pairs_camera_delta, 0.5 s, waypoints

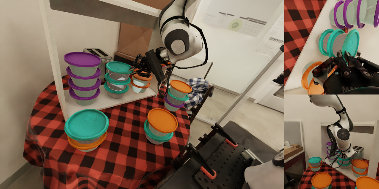R -56 -124 639, -85 26 46, -43 -84 -32, 14. Camera 494, 24 -80 -56

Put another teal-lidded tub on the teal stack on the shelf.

position x=-7 y=+9 z=+6 rotation rx=+1.0 ry=+0.7 rz=-0.1 grip=-9
